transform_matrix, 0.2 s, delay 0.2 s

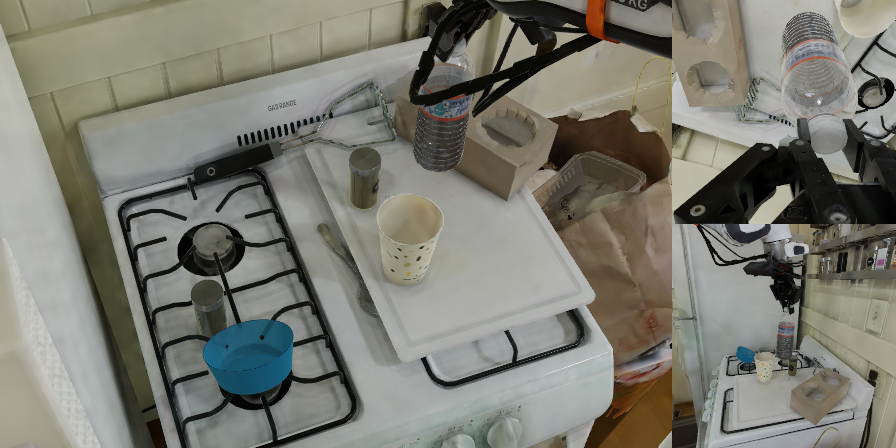R 530 -14 393, 28 10 -95, -23 97 3, 28. Camera -99 554 1116, 52 -33 -79, -54 -84 0
matrix: -0.931 -0.233 0.281 0.530 -0.214 0.972 0.099 -0.014 -0.296 0.033 -0.955 0.393; gripper: 0.028

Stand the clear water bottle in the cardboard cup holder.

matrix: -0.922 -0.252 0.296 0.590 -0.235 0.968 0.092 -0.059 -0.309 0.015 -0.951 0.389; gripper: 0.000
